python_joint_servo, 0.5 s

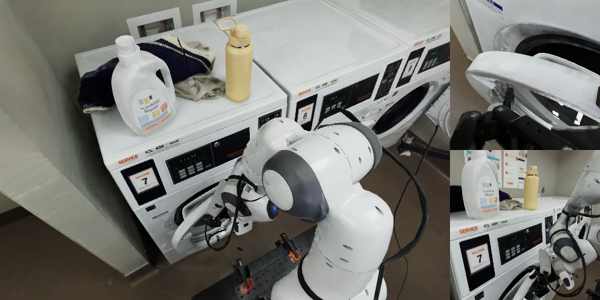R joints -15 16 19 -151 146 152 -2, 441 86 -321, 58 37 -73, 60 -80 7, 89. Camera 34 242 641, 53 -29 -80, -48 -87 0
arm.servo_j([-0.256, 0.275, 0.327, -2.627, 2.544, 2.649, -0.030])
arm.gripper.move(0.089)

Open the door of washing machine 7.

arm.servo_j([-0.282, 0.247, 0.320, -2.765, 2.391, 2.671, 0.016])
